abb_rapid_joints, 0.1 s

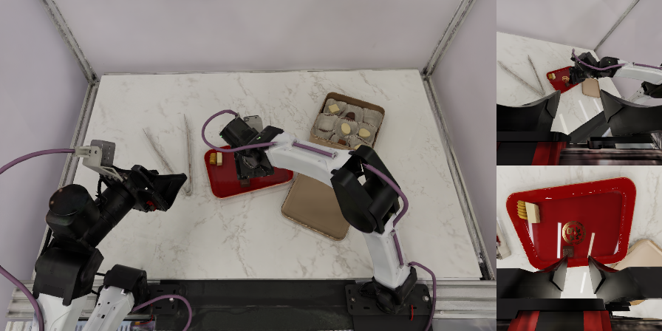R joints 47 120 92 -40 18 35, 330 19 55, 46 8 -88, 17 -99 0, 44. L joints -12 23 45 -30 18 -28, 183 194 312, 85 -51 -13, -38 -78 50, 87. Camera -169 7 955, 50 3 -86, 0 -100 -3
T_ROB_R: MoveAbsJ [47.4,119.8,92.1,-40.4,18.0,35.2], vmax, fine, tool0;
T_ROB_R: g_MoveTo 43.5;
T_ROB_L: MoveAbsJ [-12.2,23.0,44.9,-29.8,17.9,-27.5], vmax, fine, tool0;
T_ROB_L: g_MoveTo 87.0;

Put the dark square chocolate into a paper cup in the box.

T_ROB_R: MoveAbsJ [49.2,120.9,93.8,-38.7,19.9,37.5], vmax, fine, tool0;
T_ROB_R: g_MoveTo 43.4;
